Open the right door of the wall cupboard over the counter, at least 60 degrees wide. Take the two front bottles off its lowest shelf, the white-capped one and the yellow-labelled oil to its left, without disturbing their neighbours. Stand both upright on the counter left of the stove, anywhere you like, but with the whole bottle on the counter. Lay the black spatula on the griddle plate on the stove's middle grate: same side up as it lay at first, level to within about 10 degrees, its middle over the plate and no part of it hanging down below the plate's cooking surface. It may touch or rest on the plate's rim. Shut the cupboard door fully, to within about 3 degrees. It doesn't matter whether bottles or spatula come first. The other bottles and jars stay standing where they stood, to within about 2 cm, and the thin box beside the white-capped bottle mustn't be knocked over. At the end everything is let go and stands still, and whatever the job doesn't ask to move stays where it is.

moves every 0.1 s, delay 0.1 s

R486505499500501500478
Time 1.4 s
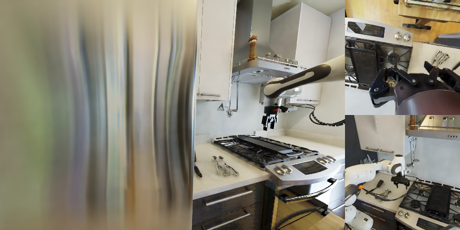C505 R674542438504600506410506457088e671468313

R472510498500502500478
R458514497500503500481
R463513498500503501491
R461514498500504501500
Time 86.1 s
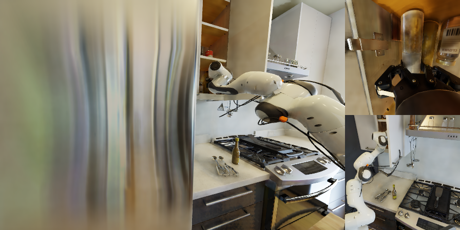C505 R603438524532511594405501532056e624493369

R489483462
R490491453
R495498449
R499505448498500503490
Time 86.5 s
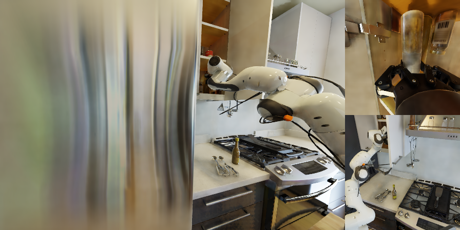C505 R598431514533507594406503533056e622490362

R503511462497499503490
R503516464497498503490
R502518465497498502490
R500516460498498502490e501484444
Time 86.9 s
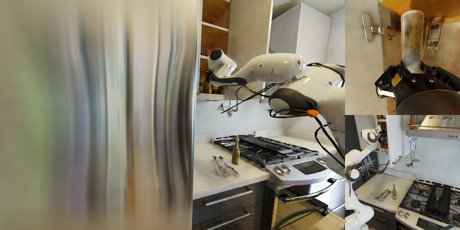C505 R596429500534508594406503534056e619483346

R498516468498498502490e501489455
R497516467
R498517466
R499516461
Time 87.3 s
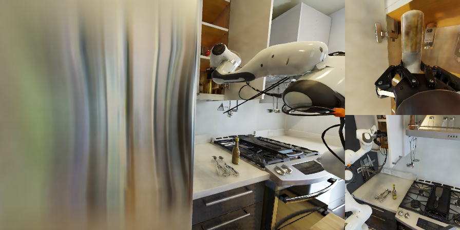C505 R593429488532510594405502532056e619480334

R501515469
R500524470
R501534471
R501542468501504500490
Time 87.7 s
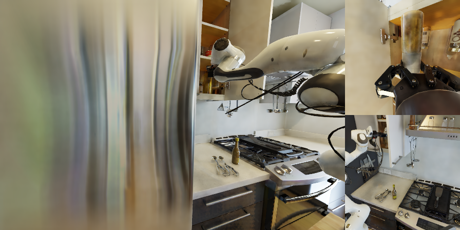C505 R590430477530511595405501530056e619480323

R503535476501503499490
R504540483502504499490
R507546490502504499490
R508555494502504499490
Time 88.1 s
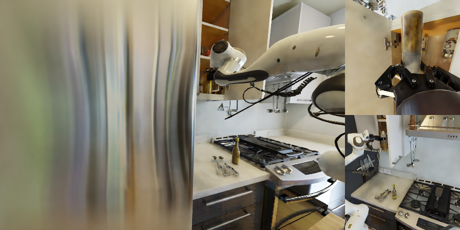C505 R586439470532511594405501532056e616482314

R508547496502503499490
R508547494502503499490
R507548493502503499490
R505553493502503499490
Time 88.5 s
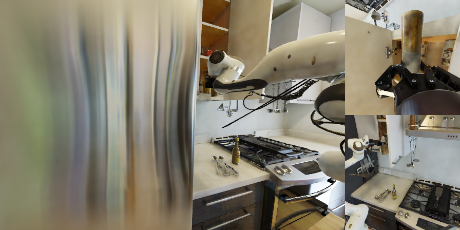C505 R586451468535511593406501535056e612486309

R506545494
R504548494
R504550494502502499490
R503555494
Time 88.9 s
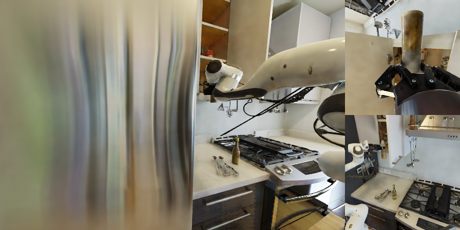C505 R585462467537511592407501537056e609490305

R504547495
R504547494502502499490
R503549493
R502554493501502499490
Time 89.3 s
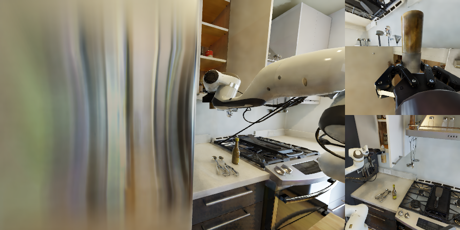C505 R583474466539511591408501539056e605495302

R503545493
R504546494e488522486
R504547495502501499490e487524487
R503553496
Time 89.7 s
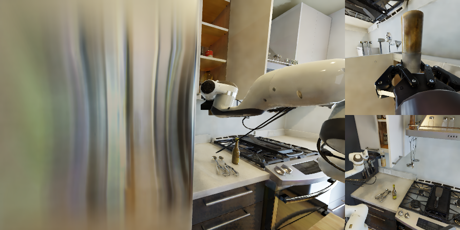C505 R582486465541511591409502541056e602499300

R504544497502501500490
R504545500502502501490
R504545502
R503550505
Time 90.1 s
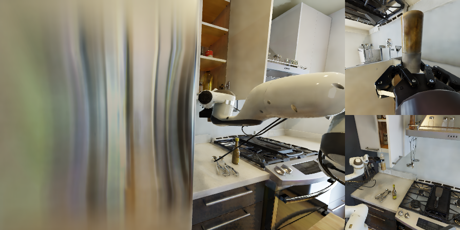C505 R580499464542511590409503542056e599504298

R505541504
R505542506502501500490
R504543508
R502548510502501500490
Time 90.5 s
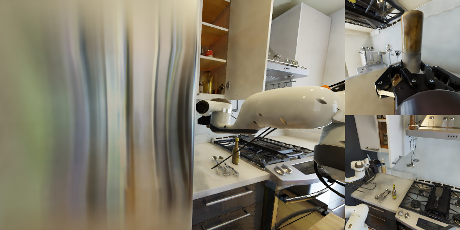C505 R579511466544511589410503544056e595509299

R503539508
R502538511
R501538513
R499543515502500501490
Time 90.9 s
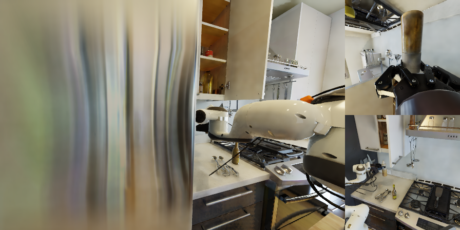C505 R578523468545511589411503545056e592515302

R499534513
R498534515
R497535518
R496539520e486531518
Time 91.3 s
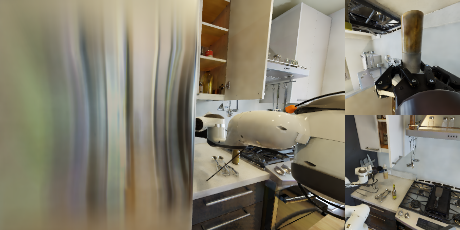C505 R578535473546511588411503546056e588520306

R497532517e488528514
R496532518
R495533518503500500490
R494537519
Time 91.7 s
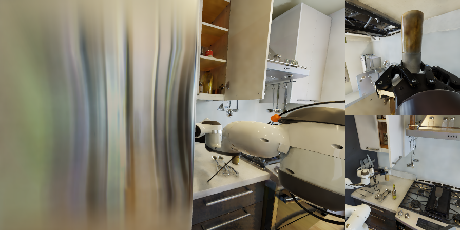C505 R577546478547511588412503547056e585526311

R495529515
R496531513
R497534511
R496537510
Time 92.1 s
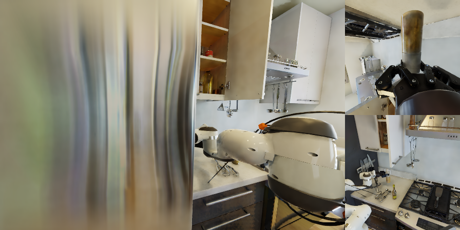C505 R576557483547511588412503547056e583533317

R497530507
R498526505503499501490
R499521502503499501490
R499518499
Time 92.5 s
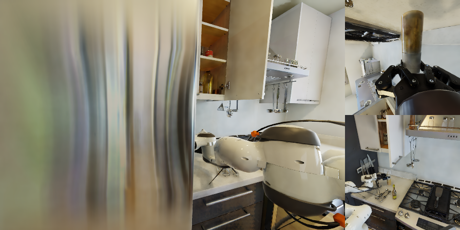C505 R575568486547511587412503547056e582539320

R499515498
R499512498
R499509498e500501499
R500507499e500498500
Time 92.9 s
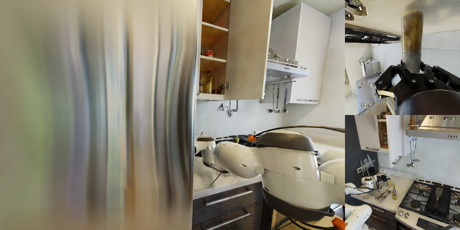C505 R575575486547510588412503547056e582543321

R500505499
R500503498
R500502498
R499500497
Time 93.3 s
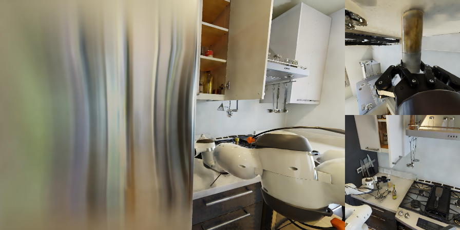C505 R575578486547511588412502547056e581544322

R500499497
R500499497e500494499
R500499497e500494499
R500499497
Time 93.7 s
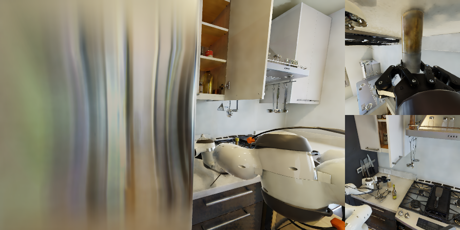C505 R575578486547510588412502547056e581544322

R500499497
R501499497
R501499497
R501499497
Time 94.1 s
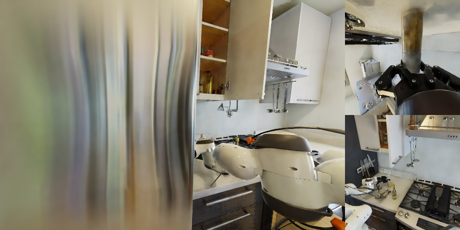C505 R575578486546508588411502546056e581544322

R501499497
R501499497
R502499497
R502499498
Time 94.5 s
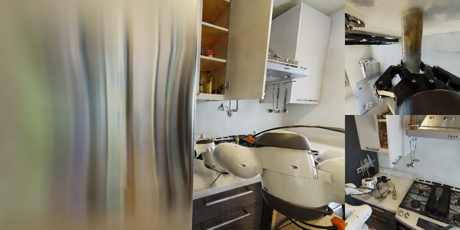C505 R574578486546509588411501546056e582543322

R502499498
R501499498
R501499499
hold
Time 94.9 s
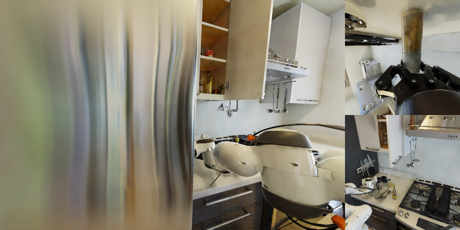C505 R575578486546510588411501546056e582542322

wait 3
R500499499500500499525
R500499500500500499525
R500499500500500499525
R500499501500500499518
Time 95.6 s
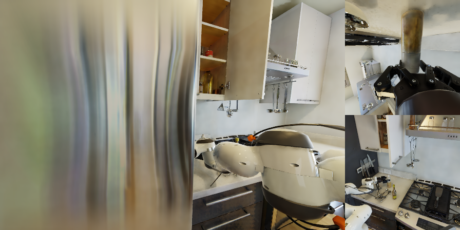C505 R575578485546510588411501546068e582542322

R499499501500500499508
hold
hold
hold
